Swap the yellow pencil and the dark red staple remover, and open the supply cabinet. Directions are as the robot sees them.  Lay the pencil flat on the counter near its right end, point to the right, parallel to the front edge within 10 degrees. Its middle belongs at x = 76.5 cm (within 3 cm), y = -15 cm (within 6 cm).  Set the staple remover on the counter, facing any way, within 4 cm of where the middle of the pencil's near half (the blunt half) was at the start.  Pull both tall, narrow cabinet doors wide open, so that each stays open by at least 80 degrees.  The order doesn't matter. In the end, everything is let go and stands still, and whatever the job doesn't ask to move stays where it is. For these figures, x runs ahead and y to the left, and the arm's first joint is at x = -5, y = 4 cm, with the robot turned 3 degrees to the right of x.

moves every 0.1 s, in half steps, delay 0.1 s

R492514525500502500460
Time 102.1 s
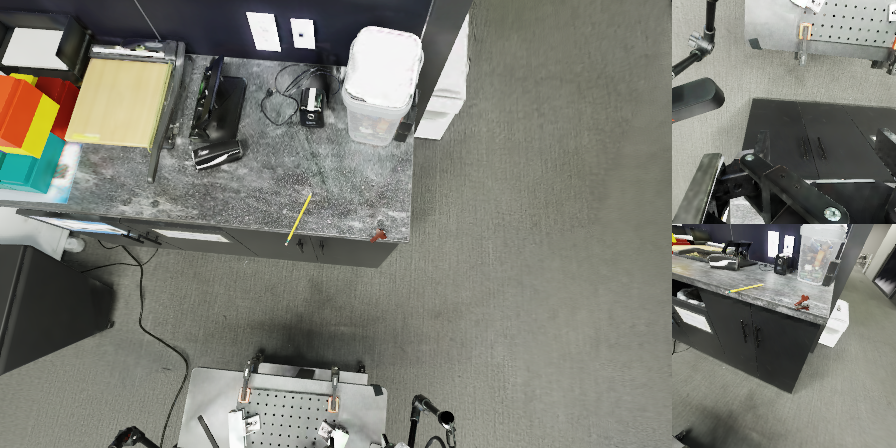C575 R506674193495599514400495497085e454611078

R484526550500506500460
R477538576501508498460
R470546590500510500463
R467550596500512500473
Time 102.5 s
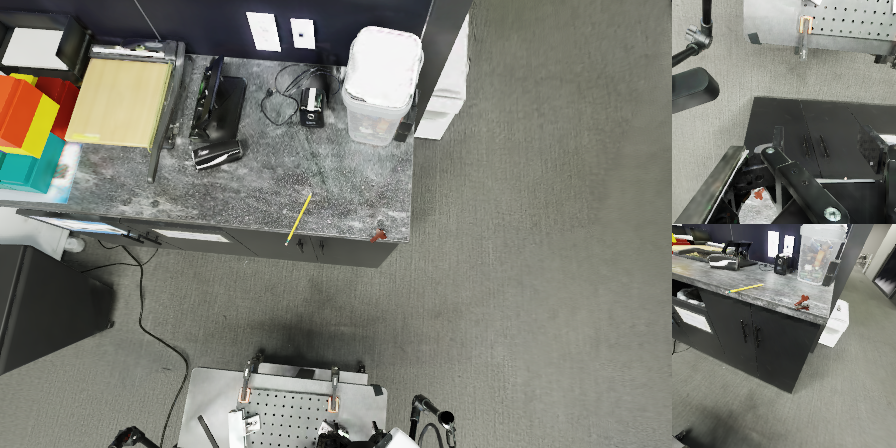C575 R505677199496599514400496499057e455609081

R476538575502510501483
R476536573502510501492
R477534576504512502500
R473536585504512502500
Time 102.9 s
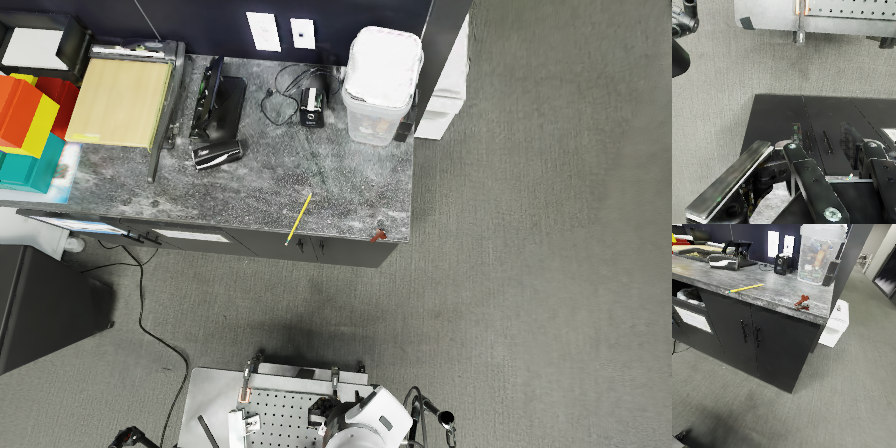C575 R501684210497599514400497502035e457605090

R477528571502510501500
R477530576502510501500
R478530583502512501500
R476532593502512501500
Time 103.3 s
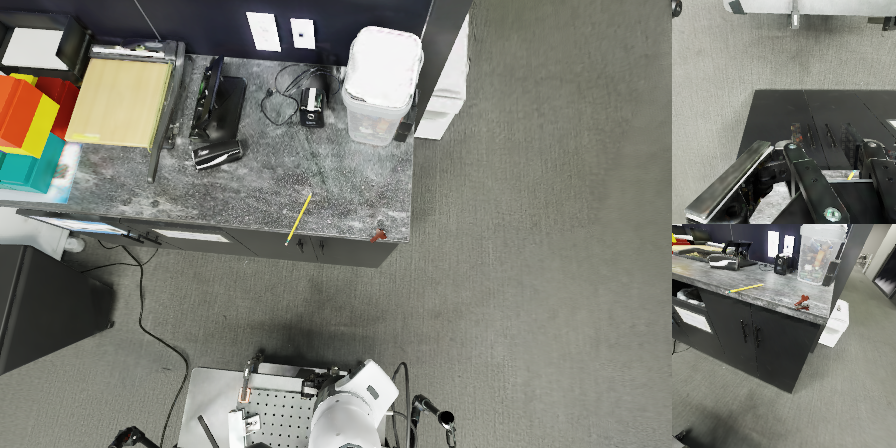C575 R498690219498599514400497506035e458603098

R479526577501510503500
R480528580501510503500
R479530586502512501500
R477534594502514501500
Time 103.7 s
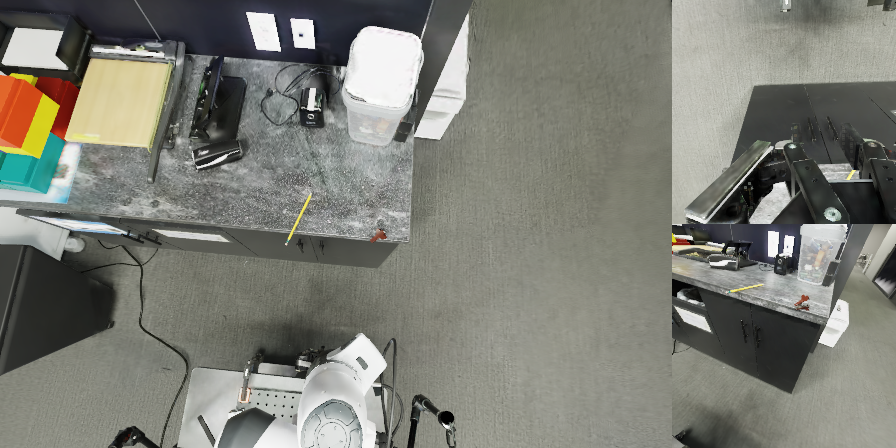C575 R495695229499599515401498510035e459601108

R478528579502510501500
R479532581500510500500
R479532586502512501500
R475536595502512501500
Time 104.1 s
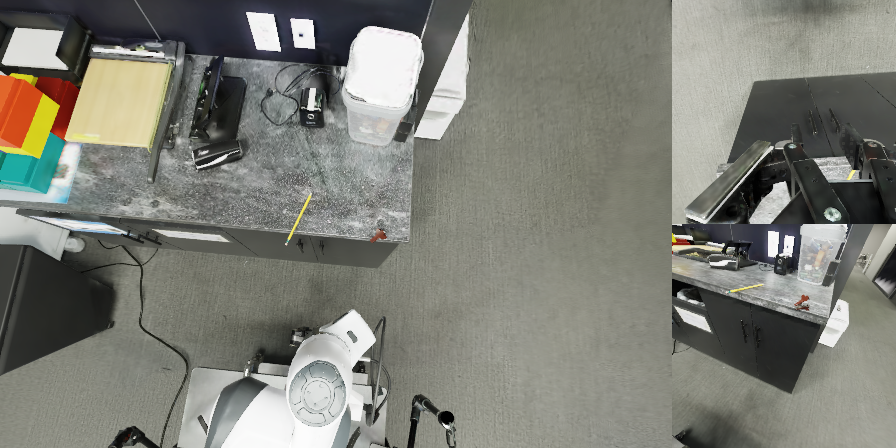C575 R492700239501599515401499514035e460601118

R478528579501510503500
R478532583501510503500
R478534588502512501500
R476538596502512501500
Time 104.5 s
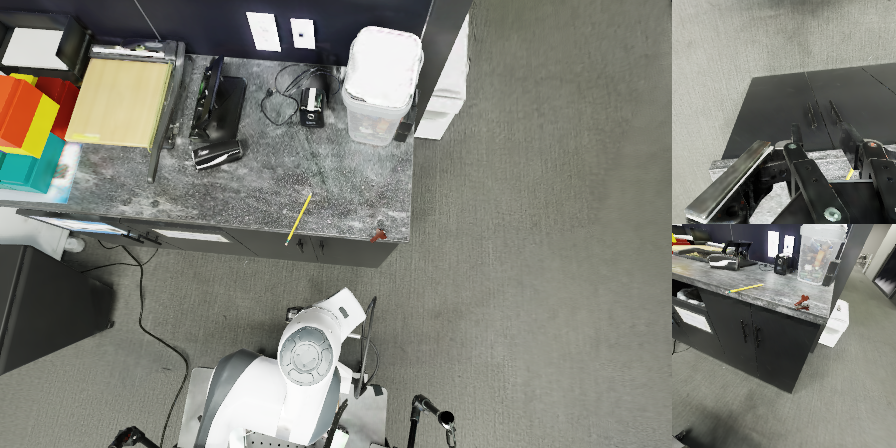C575 R489705249501599515402499518035e460602129

R478532579502510501500
R478534583501510503500
R476536587502512501500
R474538596502514501500
